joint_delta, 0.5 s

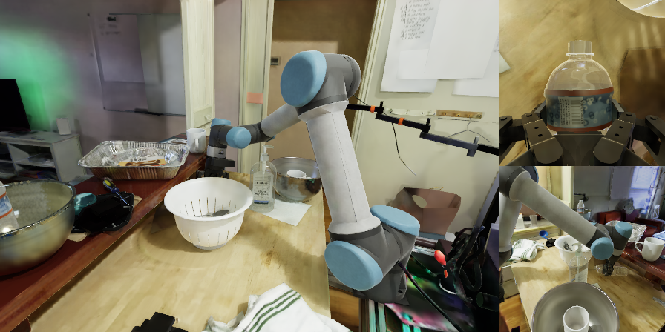R joints -219 -62 96 -118 -76 184, 592 -221 42, 8 26 -96, 67 70 24, 67. Camera 247 613 529, 20 -91 -37, -97 -23 4

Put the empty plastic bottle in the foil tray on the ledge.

R500496496503499499461
